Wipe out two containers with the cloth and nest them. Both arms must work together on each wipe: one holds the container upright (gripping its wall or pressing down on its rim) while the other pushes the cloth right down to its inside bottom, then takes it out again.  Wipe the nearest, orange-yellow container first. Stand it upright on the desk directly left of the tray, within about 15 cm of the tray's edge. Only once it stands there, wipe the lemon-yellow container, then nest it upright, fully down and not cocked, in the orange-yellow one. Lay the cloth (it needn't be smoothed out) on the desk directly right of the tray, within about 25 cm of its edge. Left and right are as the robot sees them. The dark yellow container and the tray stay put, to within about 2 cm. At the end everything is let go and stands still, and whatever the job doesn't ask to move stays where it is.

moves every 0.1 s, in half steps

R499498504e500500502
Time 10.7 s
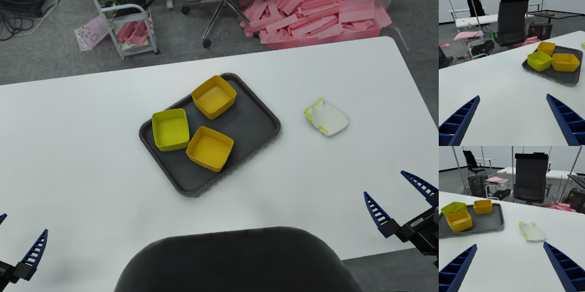C568 R597662294455527585588497547102e583642187 L394666270530529591595500468102e429649173

R500492514506502503500e501502504
R502482529512504504500e503506510
R503476543515504506500e506510517
R503468557517506508500e507512523
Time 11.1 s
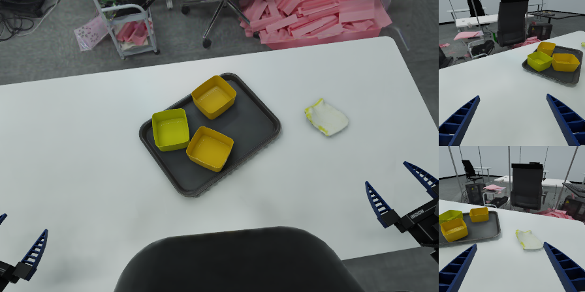C568 R598658300457518589590496544102e583644189 L394666270530529591595500468102e429649173

R505462567521510511500e508514529
R509456574524512513500e508516533
R512454580524514517500e509516539
R515454585524516519500e510516544
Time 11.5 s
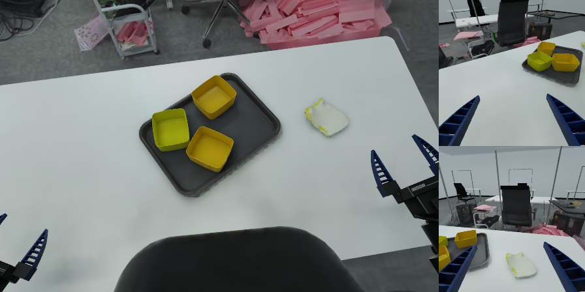C568 R601649315466498594594499534102e585647196 L394666270530529591595500468102e429649173

R519456589524516519500e510516548
R522462592519518521500e511516554
R526468594515522524500e509516556
R526478594513524526500e507514557
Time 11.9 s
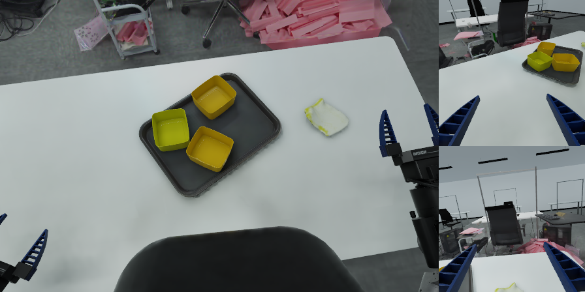C568 R607641334483481597598511519102e587650207 L394666270530529591595500468102e429649173

R524492594507522527500e506512561
R522508596501522526500e508510564
R520520595497522526500e506506565
R510540594489522525500e503504567
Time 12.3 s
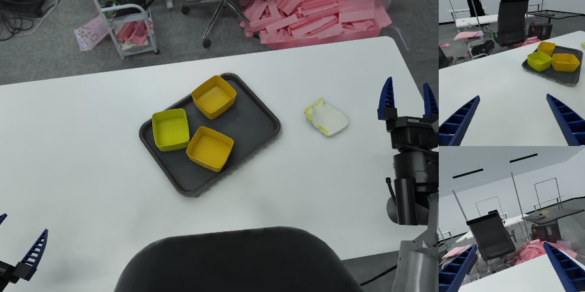C568 R613644353505481598596529501102e588651219 L394666270530529591595500468102e429649173

R501554589481520524500e501502567
R489564585477516521500e501498567
R482574578473516519500e501494567
R473584569468514516500e501492567
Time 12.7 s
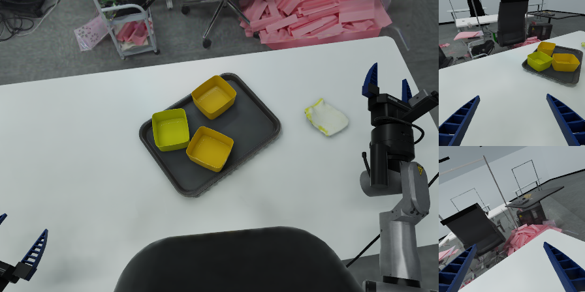C568 R612659369520501598589542481102e588651232 L394666270530529591595500468102e429649173

R462588558462510513500e498490564
R458590545459508509500e496486562
R453588534459504507500e496484560
R451588520457502503500e496482558
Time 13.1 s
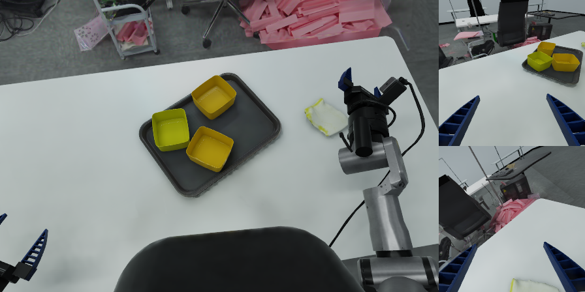C568 R605679376525532591584539463102e588648244 L394666270530529591595500468102e429649173

R455584506456502500500e497480554
R456576496458500499500e495480552
R461564487458498497500e494480548
R466558479460498495500e494480544
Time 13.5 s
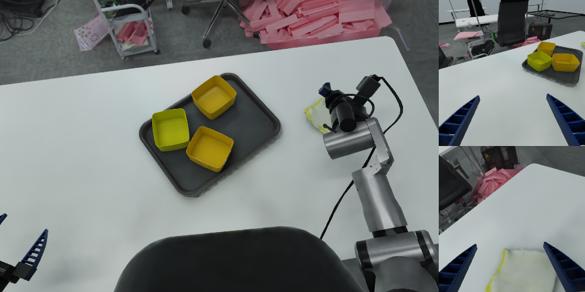C568 R596696374526559577585525453102e587644254 L394666270530529591595500468102e429649173

R471546476463498493500e495478540
R476540471465498493500e495480536
R482530469469496494500e496482530
R488524470473496492500e497484524
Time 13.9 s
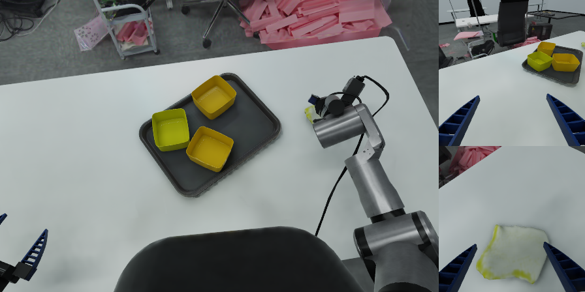C568 R592704367527575560586509450102e586641261 L394666270530529591595500468102e429649173

R493518473479498493500e497486522
R493512479482498496500e498488518
R496508483486498496500e498490514
R499502492492500497500e499494508
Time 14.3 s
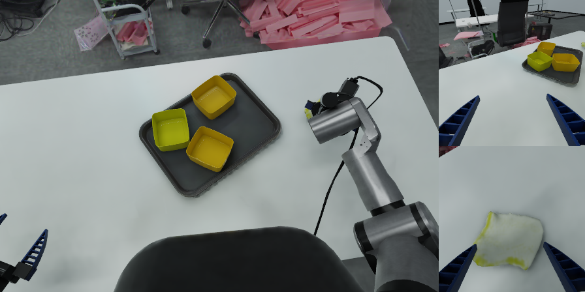C568 R591707363529580552587500450102e585639264 L394666270530529591595500468102e429649173

Re499498504
hold
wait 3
L499498504e500500500
L502490514506500501500e498502504
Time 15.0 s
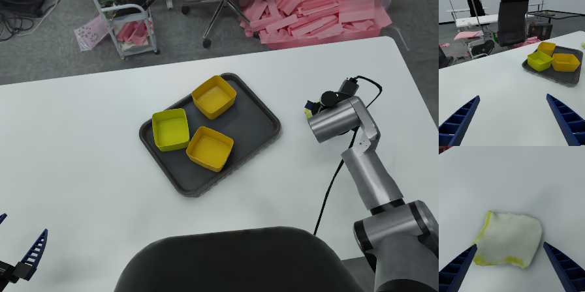C568 R591707363530581551587500450102e585638264 L394666270530528591595500469102e429649174

L504478531514500502500e497504508
L508466545522502503500e496508514
L511454558528500504500e494510517
L510446566530498502500e491510519
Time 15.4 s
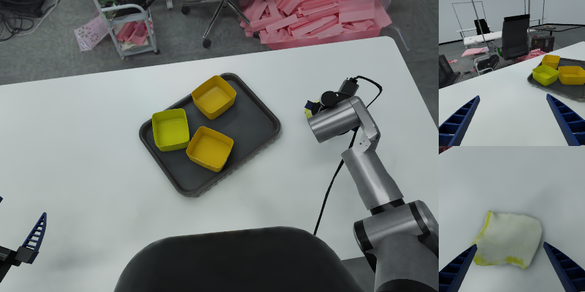C568 R591707363530581551587500450102e585638264 L394658280528513595595508470102e428650176

L513440572534498500500e491512523
L510432576536496499500e488514529
L508430578537492497500e490514531
L506430577535490494500e490514533
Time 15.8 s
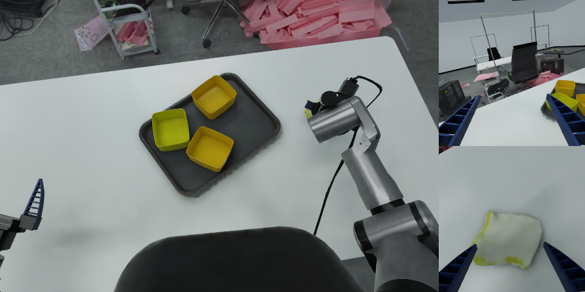C568 R591707363530581551587500450102e585638264 L395644295523488597597514479102e426653181

L506434577534488490500e489514535
L504442579530486488500e489514537
L504456579522484483500e491514539
L504470579514482482500e491512539
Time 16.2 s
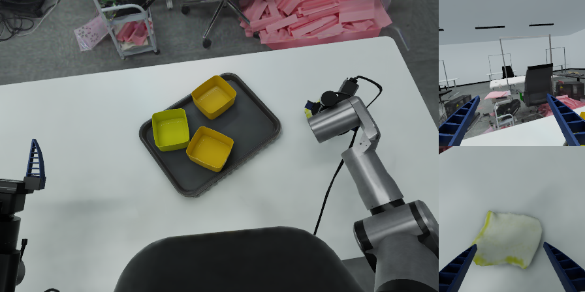C568 R591707363530581551587500450102e585638264 L394634311508468594600507494102e424655189

L510486580507484481500e491512541
L520506581501488480500e490510543
L530526583493490479500e492510543
L543548584482494480500e492508543
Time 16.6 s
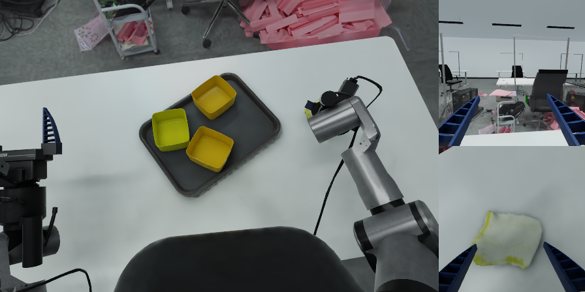C568 R591707363530581551587500450102e585638264 L396635325494469595600495504102e423657196

L564562581474498483500e493506541
L581578575468504486500e493504541
L602586566463510491500e493504541
L616594553460516497500e495502540
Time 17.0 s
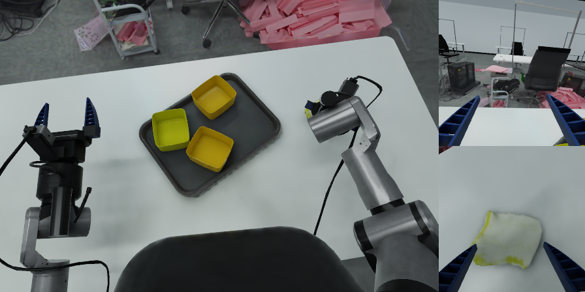C568 R591707363530581551587500450102e585638264 L413654341494496600599487506102e421658205

L632598537458522497500e497502538
L637598520458526501500e497500536
L641596502459530507500e496500534
L639590486461532509500e496498532
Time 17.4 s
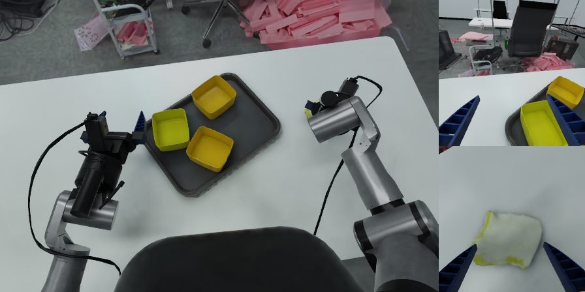C568 R591707363530581551587500450102e585638264 L440676344511528595599489491102e421658212

L633584473462534509500e498498530
L622574461466536510500e498498528
L607564453470534510500e497498524
L589556451474530511500e497498520
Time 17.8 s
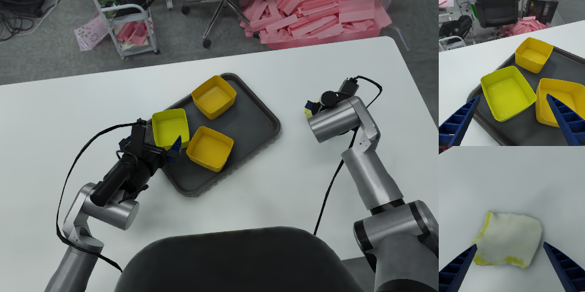C568 R591707363530581551587500450102e585638264 L464692336530551581595491470102e420658217

L575544453479528509500e498498518
L560534459485522508500e498498514
L540524469489516507500e499498510
L525514481494510503500e499498506
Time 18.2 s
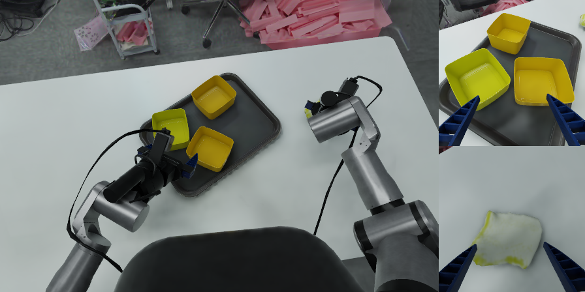C568 R591707363530581551587500450102e585638264 L474698328537561570591492458102e420658220

L509502495e499500504
hold
hold
hold
hold
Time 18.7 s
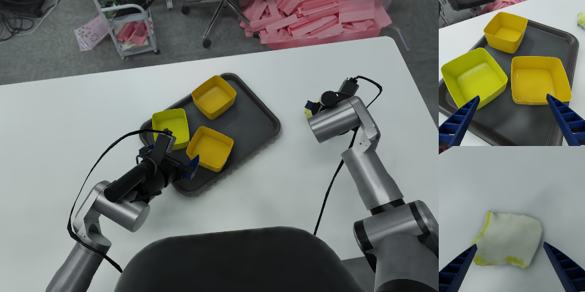C568 R591707363530581551587500450102e585638264 L475699328538561569590492457102e420658221

R501512504500500500460 L503504504489500505460
R501522508500500500460 L505508507479498509460
R499526508500498500462 L508500513481498508460
R499526508500498500481 L508502513481498508460
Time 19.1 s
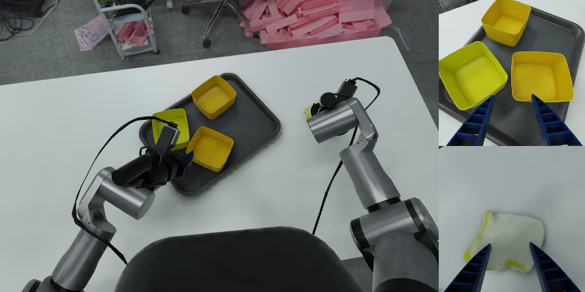C568 R592711364530581551587500450056e583638265 L475700328534572561591492460049e422657229

R501528508500500500492 L506508513479498509466
R499526508 L510504513481498510482
R499524508 L511506511481498508495
R499522508 L511506511481498508500
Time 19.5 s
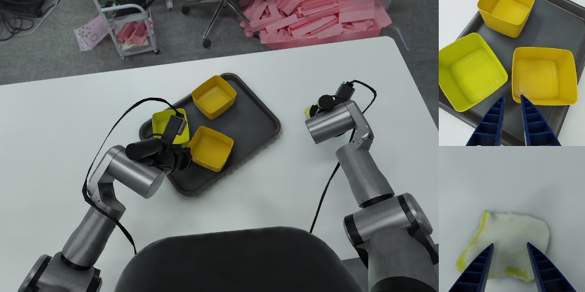C568 R592716365530581551587500450051e581638267 L476702330527582549592492463023e426655240

R499522508 L507508511481498508500
R499516506 L507504509487498506500
R498512504 L505508507494498503500e499486526
R498508504 L505514505e492488515
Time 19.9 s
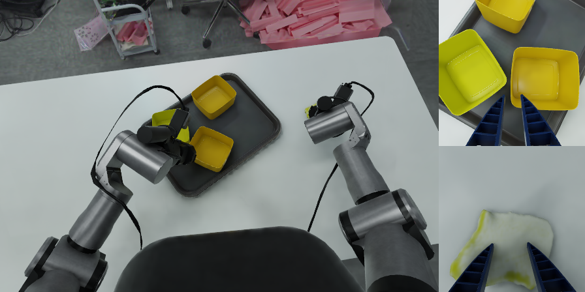C568 R593718366530581551587500450051e578638269 L478704332524587543593492465023e429652247

R498508504 L499518504498502502500
R498508502 L502516502
R496508499 L502512502498500502500
R496510499 L504512502
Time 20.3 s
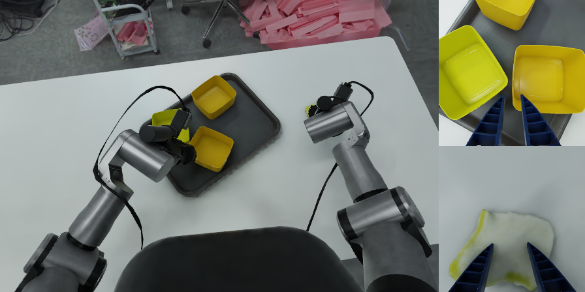C568 R593719368530580552587500450051e577637270 L478707333524588542593492464023e428651248

R496510498 L503510504498500502500
R497512496 L502510502
R497512496 L504508502e494492511
R497514496 L504510502498500500500e493490511
